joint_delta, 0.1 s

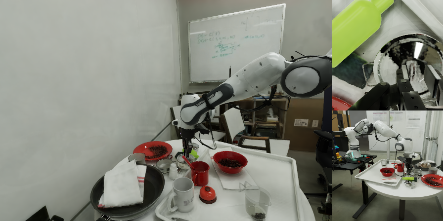R joints -11 67 0 -58 7 128 -56, 773 -131 60, 6 9 -99, -67 74 2, 22. Camera 390 579 527, 56 -79 -24, -83 -56 -7

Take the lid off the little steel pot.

R502503498504498508500501
